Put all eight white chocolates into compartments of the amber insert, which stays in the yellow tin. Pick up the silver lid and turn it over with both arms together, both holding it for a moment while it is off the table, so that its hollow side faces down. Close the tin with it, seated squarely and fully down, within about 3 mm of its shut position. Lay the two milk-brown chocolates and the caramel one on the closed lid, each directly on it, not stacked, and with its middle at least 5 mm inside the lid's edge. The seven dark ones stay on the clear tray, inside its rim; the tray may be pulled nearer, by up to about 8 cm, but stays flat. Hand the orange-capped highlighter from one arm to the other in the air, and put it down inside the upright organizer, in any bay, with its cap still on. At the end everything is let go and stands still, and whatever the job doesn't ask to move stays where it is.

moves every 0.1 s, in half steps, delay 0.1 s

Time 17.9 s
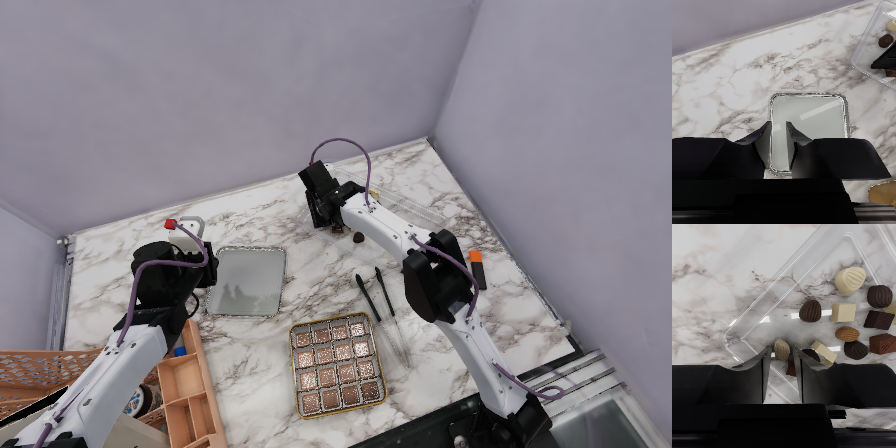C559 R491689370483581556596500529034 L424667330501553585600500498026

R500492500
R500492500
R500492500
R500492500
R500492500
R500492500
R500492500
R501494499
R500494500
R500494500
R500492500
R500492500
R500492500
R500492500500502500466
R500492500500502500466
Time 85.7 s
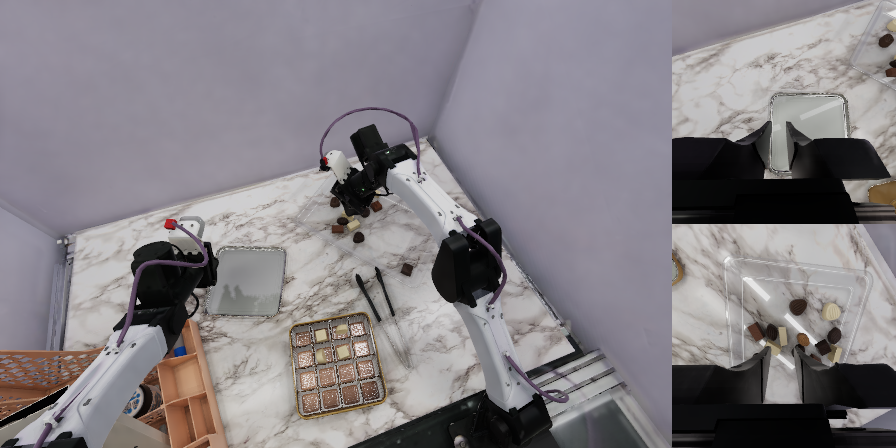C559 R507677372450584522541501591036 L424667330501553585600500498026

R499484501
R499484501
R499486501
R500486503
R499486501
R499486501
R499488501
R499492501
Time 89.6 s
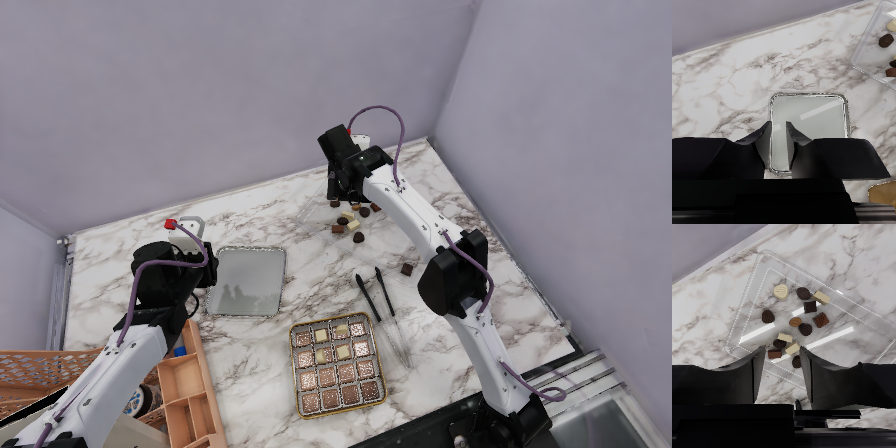C559 R507668375500581559600505494054 L424667330501553585600500498026

R506542491491504492500
R504526493494502494500
hold
R499482504
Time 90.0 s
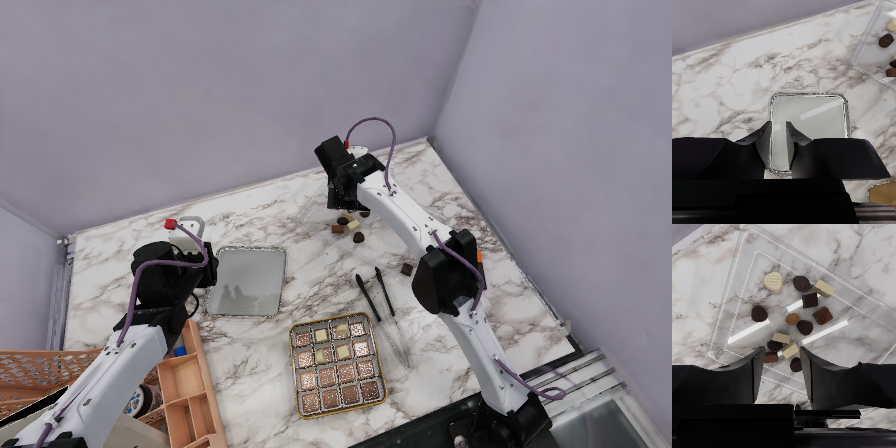C559 R508677373505584554600499492054 L424667330501553585600500498026

R497478506506500503500
R497478506506498503500
R499482504
R497484503
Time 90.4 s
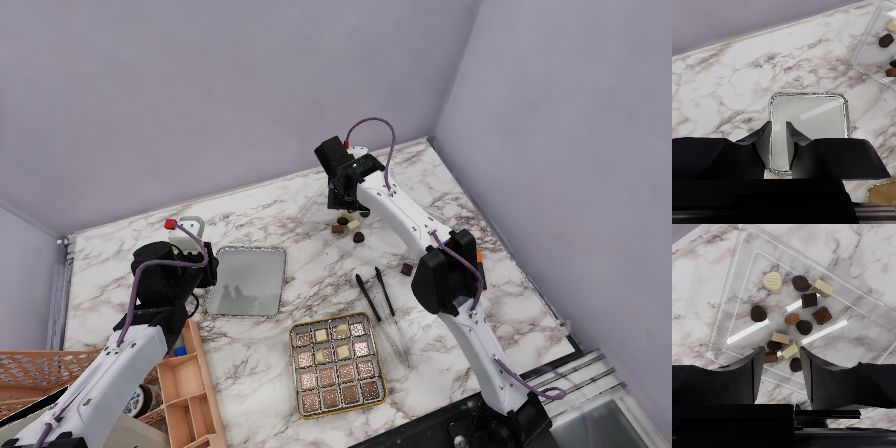C559 R508677373505584554600499492054 L424667330501553585600500498026

R497484503
R499482501
R499478501
R499480501
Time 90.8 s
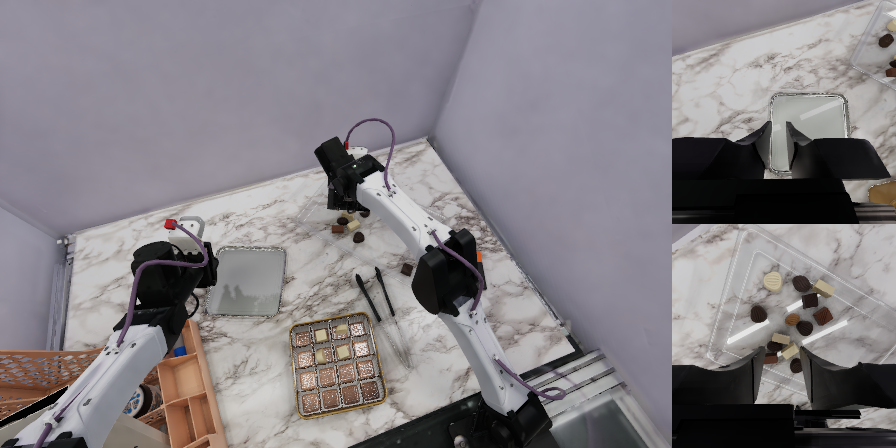C559 R508677373505584555600499492054 L424667330501553585600500498026

R499486501
hold
R500508500
R501512499
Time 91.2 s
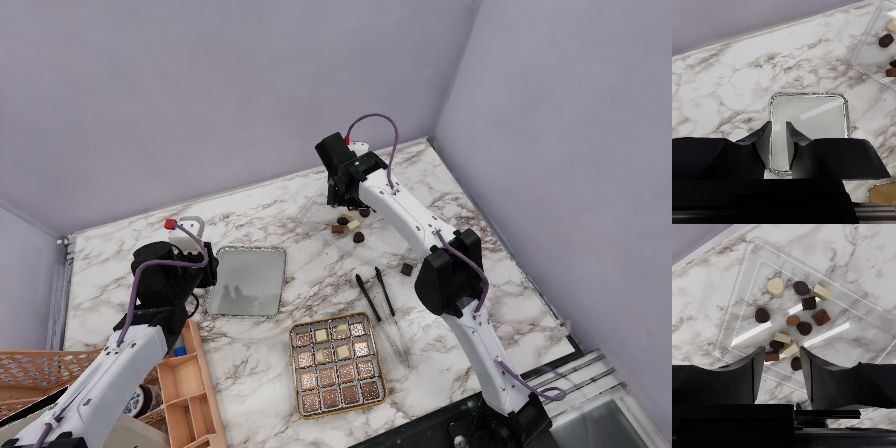C559 R507673374504582557600501492054 L424667330501553585600500498026

R501510499
R501510499
R500524500501510499489
R501536501504522499489
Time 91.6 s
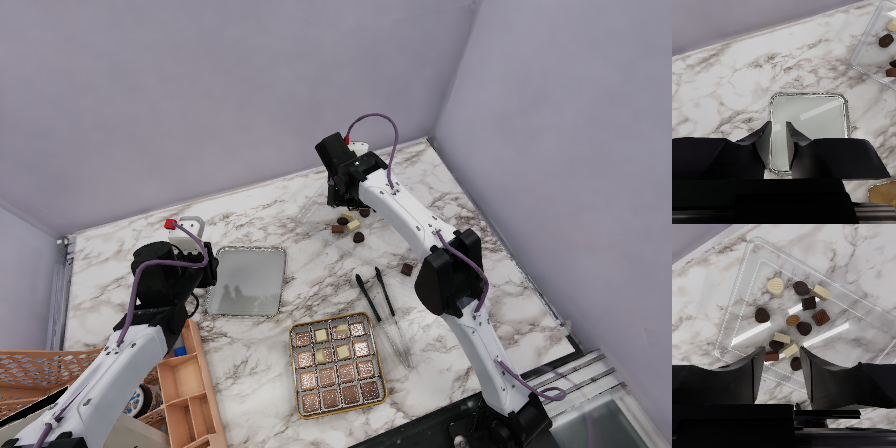C559 R507673374504582557600501493053 L424667330501553585600500498026

R501548504507530498492
R499550504510536498500
R499546507510530498500
R501546504504522499500
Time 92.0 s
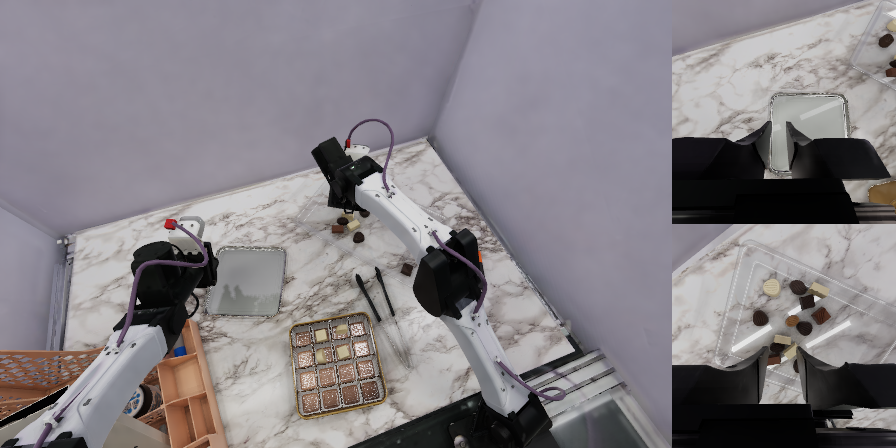C559 R507675374509580559599501484043 L424667330501553585600500498026

R506550503500516497500
R508550500497512497500
R508550500496510496500
R507556498496508496500
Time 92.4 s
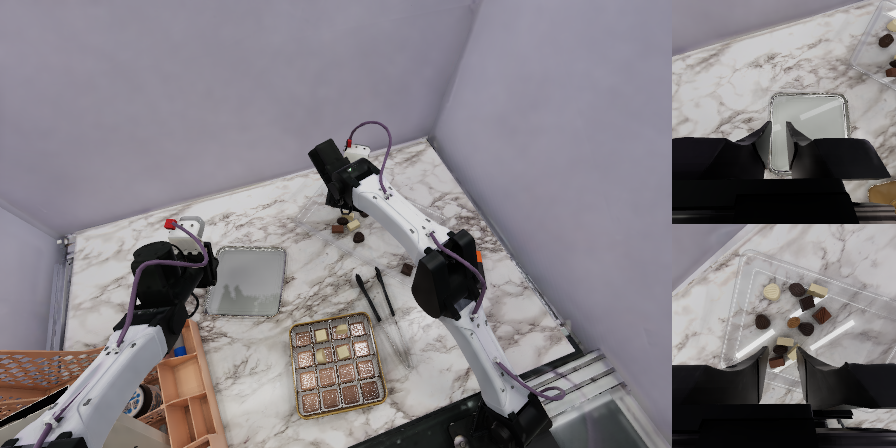C559 R506675375511578561598503478043 L424667330501553585600500498026

R507556498496506496500
R507558498496506496500
R506554500496504496500
R503548503
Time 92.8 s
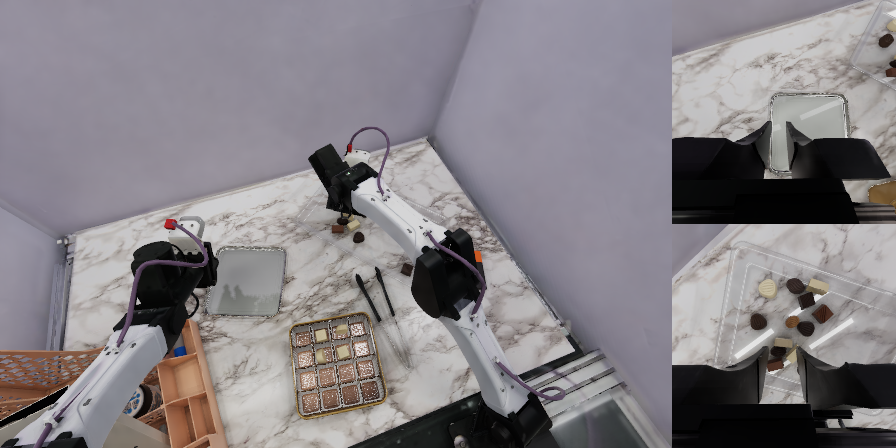C559 R507678374513579560597501477043 L424667330501553585600500498026

R503548503
R506550500
R506550497497504497500
R506546497
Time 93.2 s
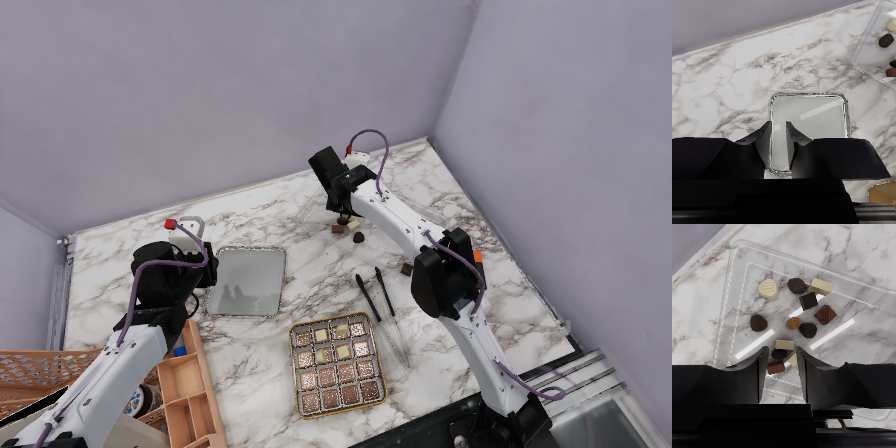C559 R507681375513578561597502477043 L424667330501553585600500498026

R506538500
R503522503
R501518504
R504520501
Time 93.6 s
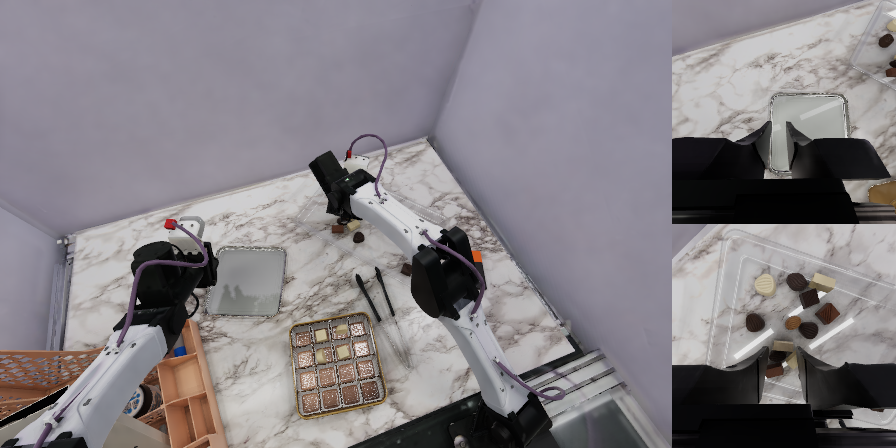C559 R507683374513579560597501477043 L424667330501553585600500498026

R503520500
R503520500
R504520499
R504518499
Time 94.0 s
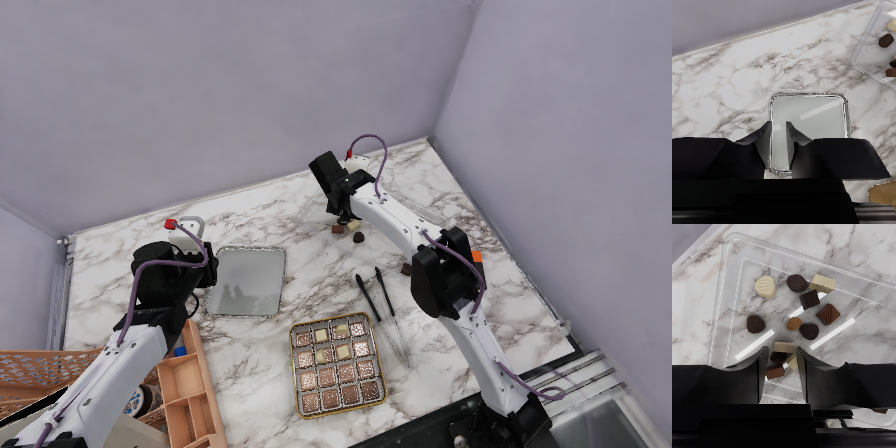C559 R507684375514578560597502476043 L424667330501553585600500498026

R503510497
hold
R501496499
R500496500
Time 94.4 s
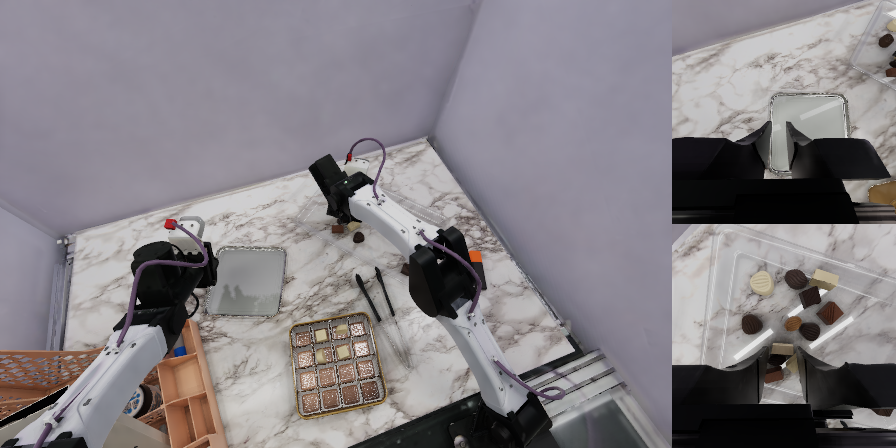C559 R507686374515579559597500475043 L424667330501553585600500498026

R500494500
R500494500
R500494500
R500494500
R500494500
R500494500
R500494500
R500494500
R500494500
R500496500
R500496500
R500496500
R500494500500500500460
R499494501500500500460
R499494501500500500468
R499494501500500500468
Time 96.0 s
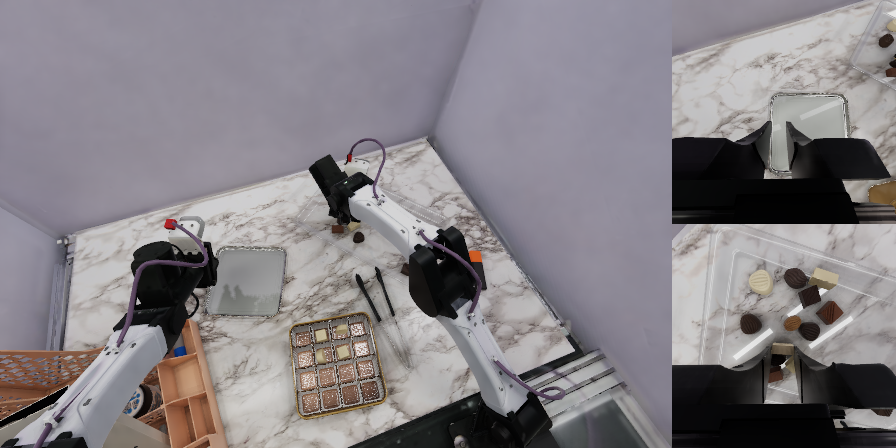C559 R507687374515579559597500475033 L424667330501553585600500498026

R499494501500500500468
R499494504
R499496504
hold
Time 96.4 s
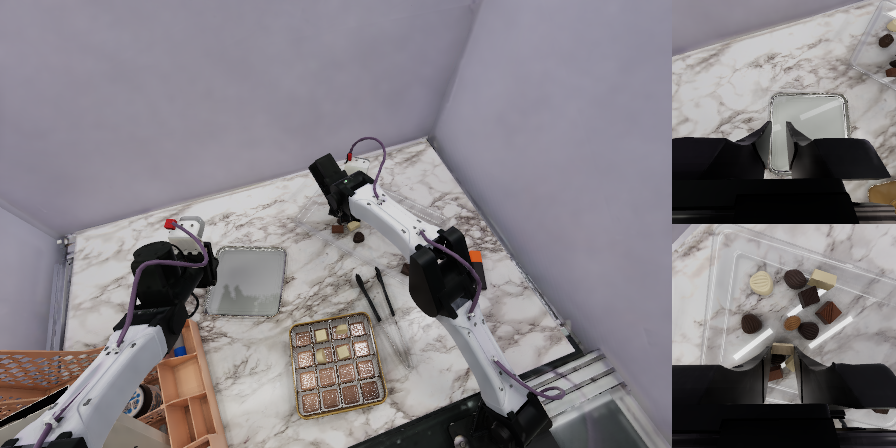C559 R507685375515579559597500475033 L424667330501553585600500498026

R501510499
R503512497
R501512499
R501512499
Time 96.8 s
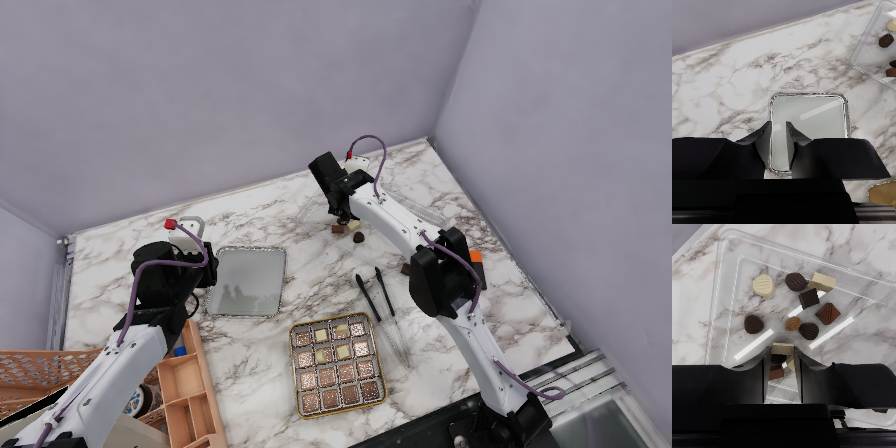C559 R507684375515579560597501475033 L424667330501553585600500498026

R501512499
R501510499
R501510499
R501508499
R501504499
hold
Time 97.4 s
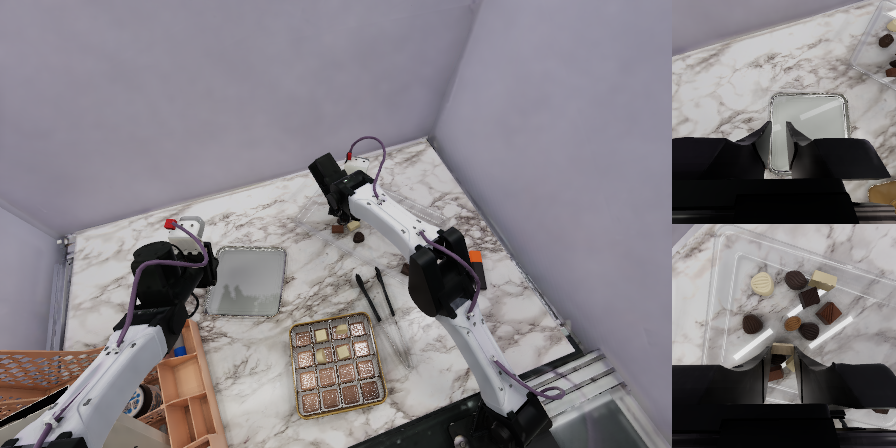C559 R507685375515579559597500475033 L424667330501553585600500498026

hold
R500490503
R499480504
R497466506
R497452503
R501438484500498500490
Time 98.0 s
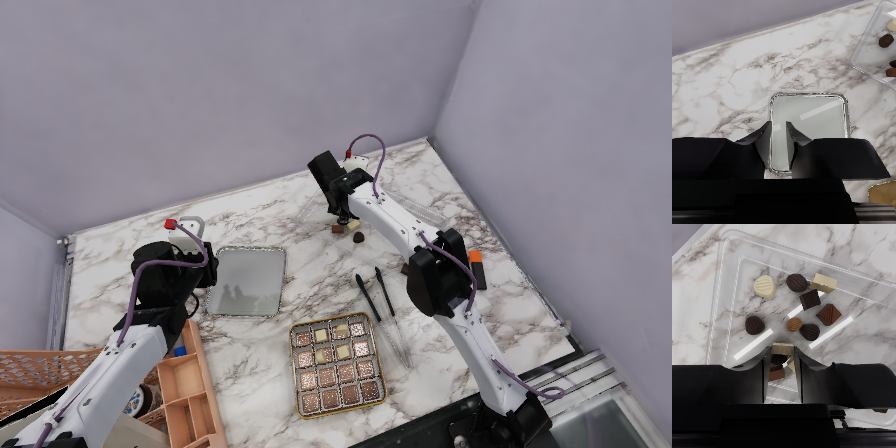C559 R507684376515579560597501475033 L424667330501553585600500498026

R505428466
R506418436496492499490
R499384415497488503490
R489376434504490507490
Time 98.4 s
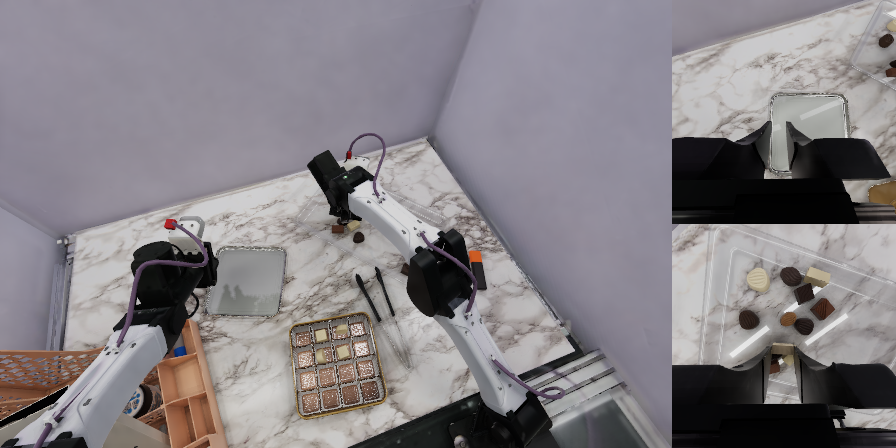C559 R509683371518581555597495476033 L424667330501553585600500498026

R481376437507488510490
R482404432504488510490
R495438422497488506490
R490448415499486507490
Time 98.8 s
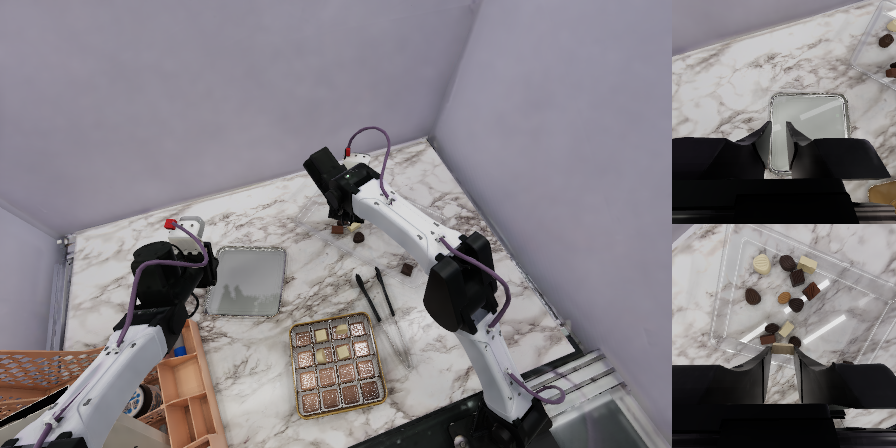C559 R508671361515581556598495481033 L424667330501553585600500498026

R482444413503486511490
R479444407503484514490
R475444408503484517490
R473448410503486517490
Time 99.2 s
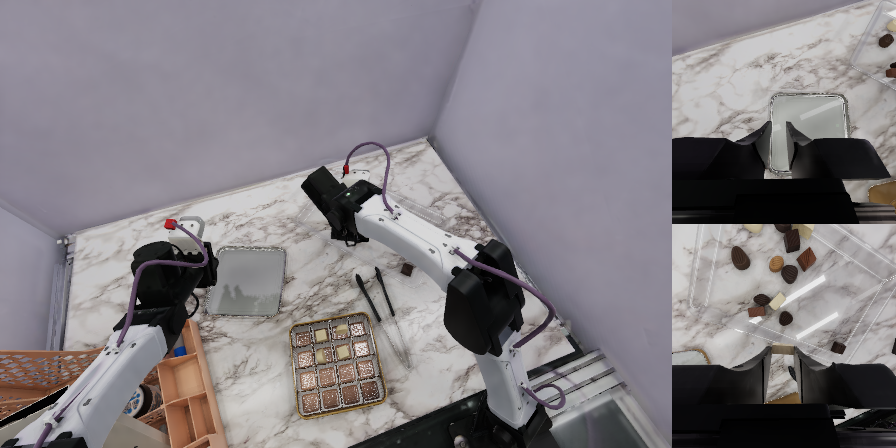C559 R509670346514583553599492488033 L424667330501553585600500498026

R477456408503486517490
R481462434502490516490
R481464431502490516490
R479464430502490516490
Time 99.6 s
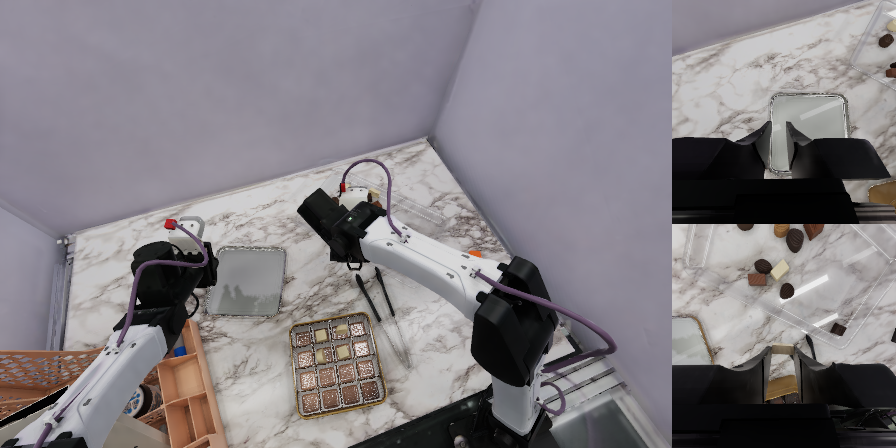C559 R508668333509584553600493495033 L424667330501553585600500498026

R486470408497488514490
R483468425500490514490
R482464427499490516490
R485468427499492516490
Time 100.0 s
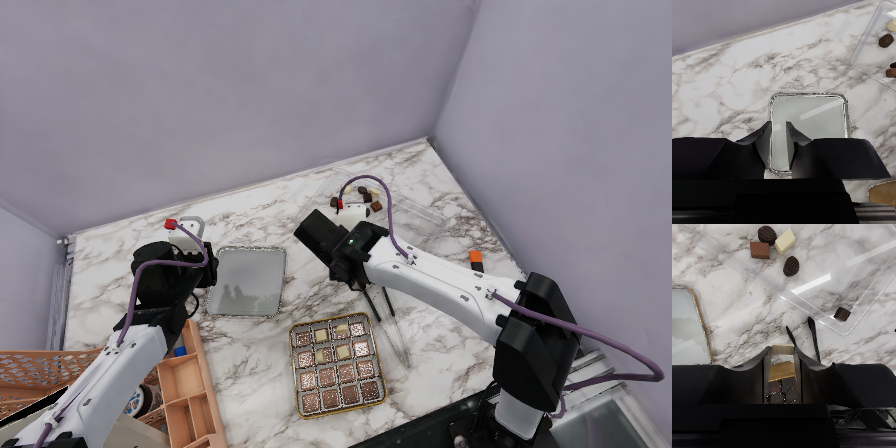C559 R507667322506585552600493500033 L424667330501553585600500498026

R489476408496490513490
R488474424496490513490
R487472421496490513490
R492474420496492513490
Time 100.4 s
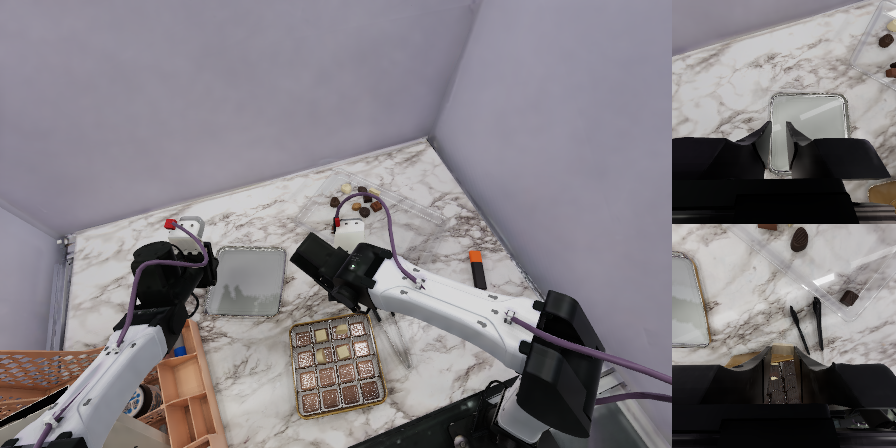C559 R506666312502586552600495506033 L424667330501553585600500498026

R497482402493490510490
R496480418494492509490
R497478419494492509490
R503482417493492507490
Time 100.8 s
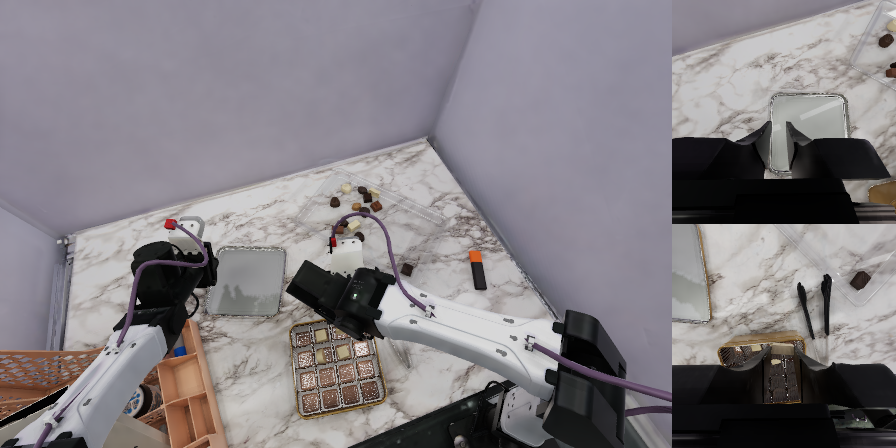C559 R505666300497586551599497511033 L424667330501553585600500498026

R507486401492490506490
R504484418492492506490
R504486421492494506490
R507492424493496504490
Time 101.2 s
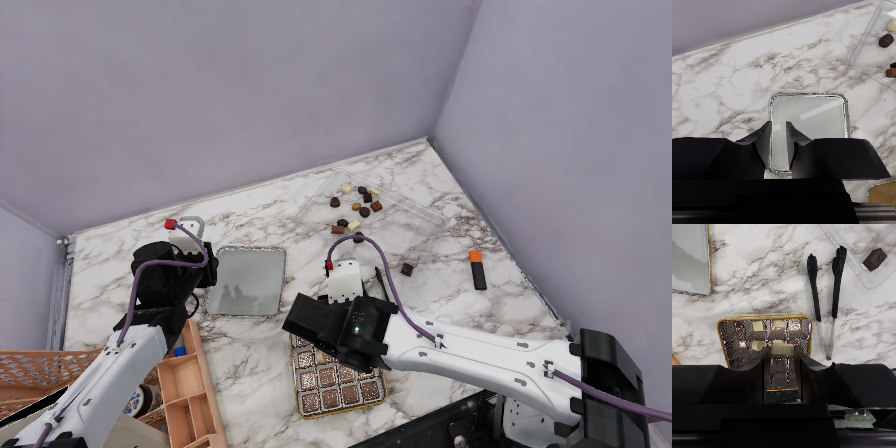C559 R504665289493587549598498517033 L424667330501553585600500498026

R512498425493496504490
R509504428494496503490
R509506445496500504490
R509508459496504504490
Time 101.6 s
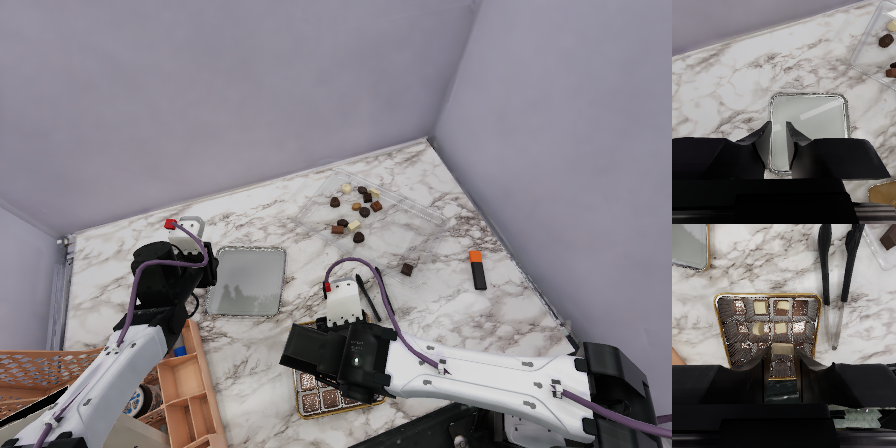C559 R504667279492588547598498521033 L424667330501553585600500498026

R509510467496504504490
R505508474497504506490
R503506480499502507490
R500504483499502507490
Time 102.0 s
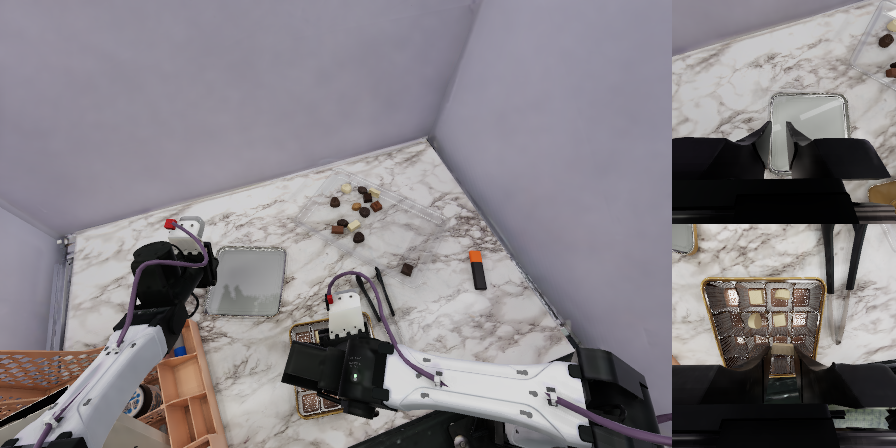C559 R505671275493589546598497520033 L424667330501553585600500498026

R498502487499500507490
R498504490500500506490
R498506490
R500506492
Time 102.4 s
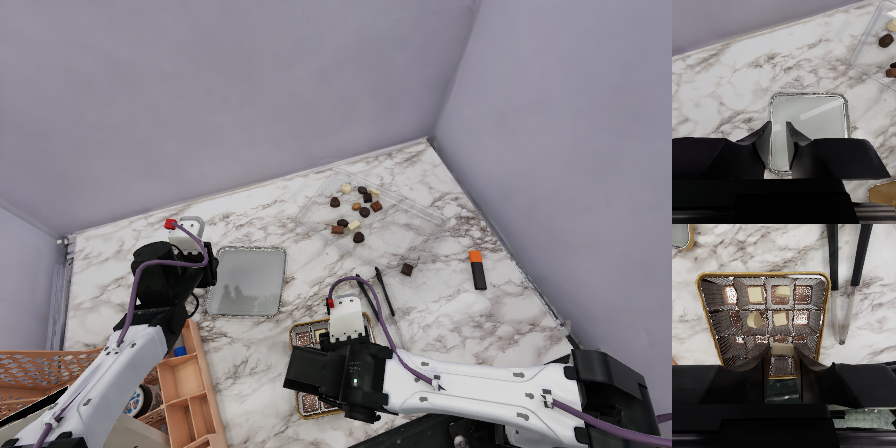C559 R505673274493589546598498520033 L424667330501553585600500498026

R498500493
R500498494
R501496493
R503496494
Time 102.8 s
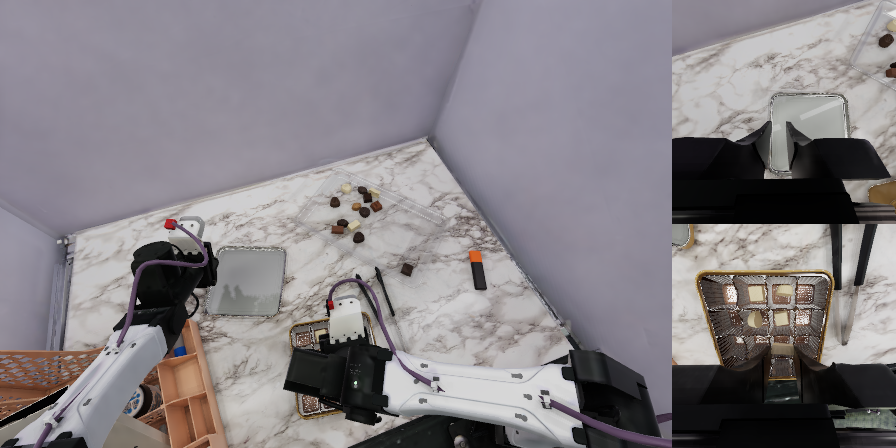C559 R505674274492588546598499520033 L424667330501553585600500498026

R504498493
R503496494
R501496496
R500492497
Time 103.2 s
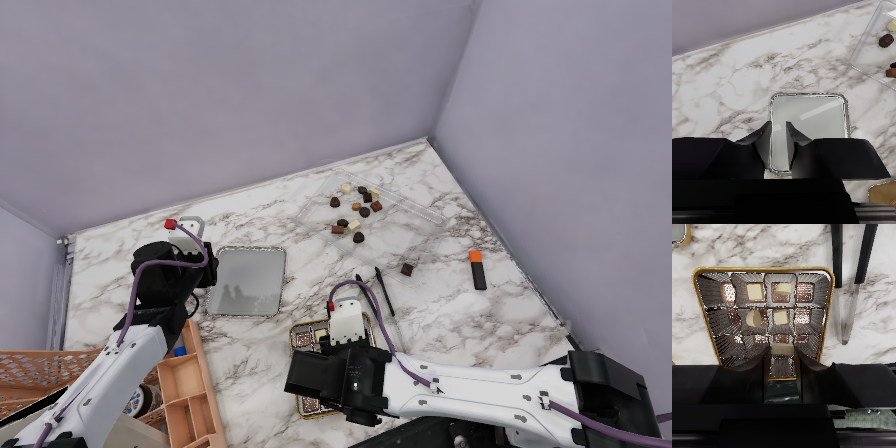C559 R505674273492589546598498520033 L424667330501553585600500498026

R500492500
R500492500
R500496500
hold
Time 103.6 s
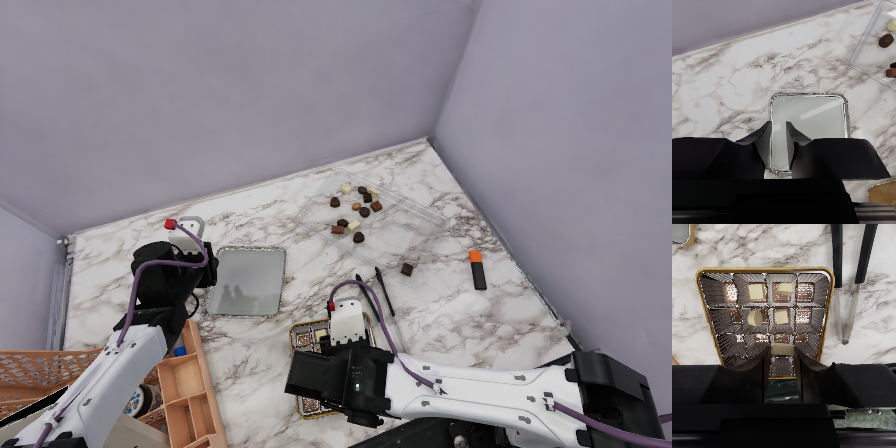C559 R505673273491588546598500520033 L424667330501553585600500498026

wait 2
R501510501
R501518501
R501528501
R497530503
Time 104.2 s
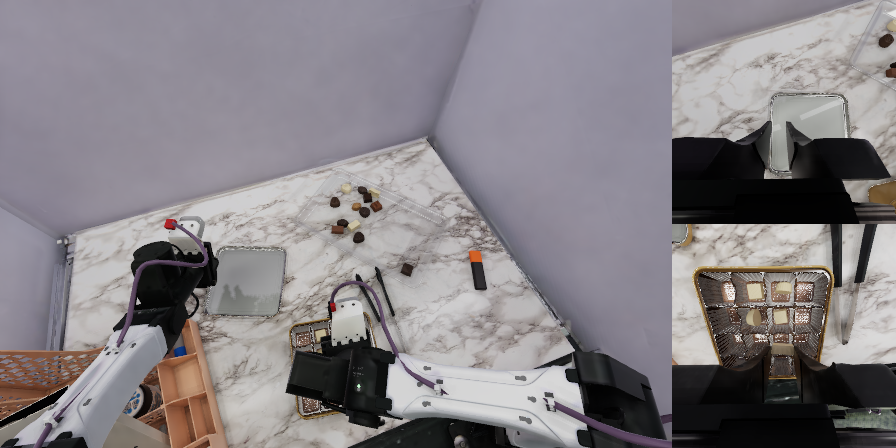C559 R505674273492588546598499520033 L424667330501553585600500498026

R493524504
R492518503
R492516503
R492516503
R492516503500500500514
R492516503499500501506
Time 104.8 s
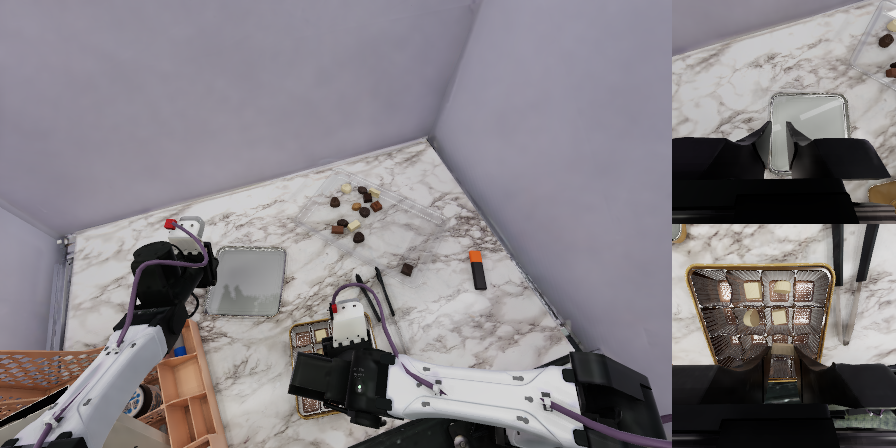C559 R506675273491588546598499520033 L424667330501553585600500498026

R494516503500500500505
R497514503
R500512503
R501508501
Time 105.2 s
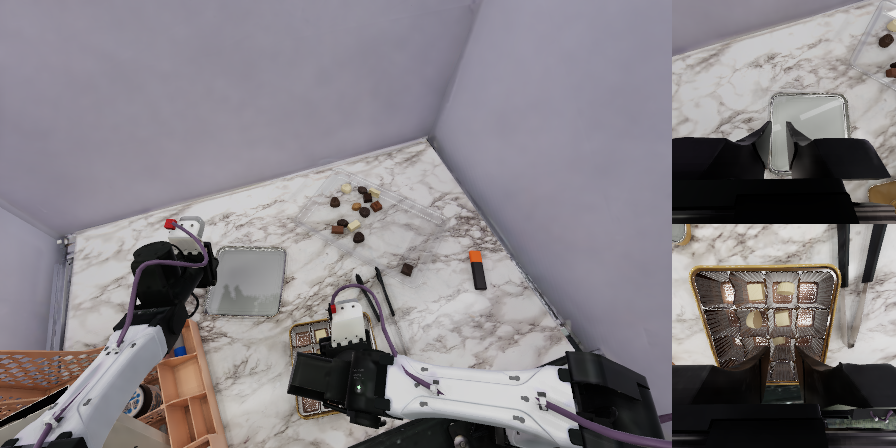C559 R504677273490588546598501520039 L424667330501553585600500498026

R503502500
R503466503
R504434507
R505414527501500499513
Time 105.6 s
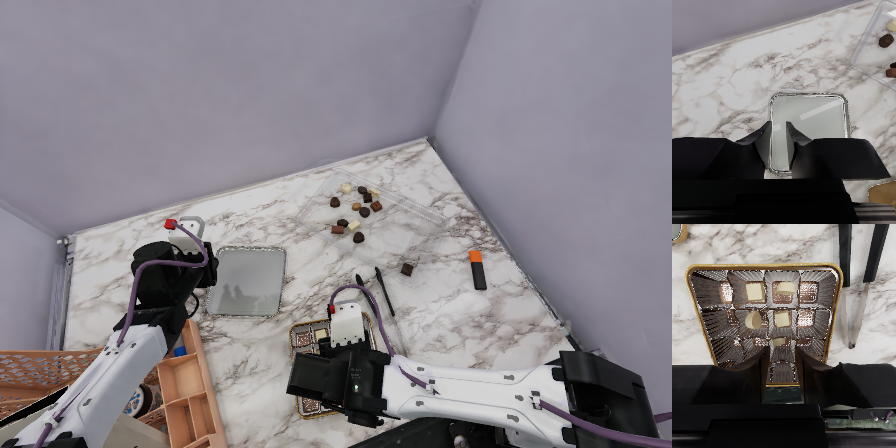C559 R505677273491588546598500520039 L424667330501553585600500498026

R502406547504500501513
R511426572507500501510
R517444586510498501500
R514456583511496503500
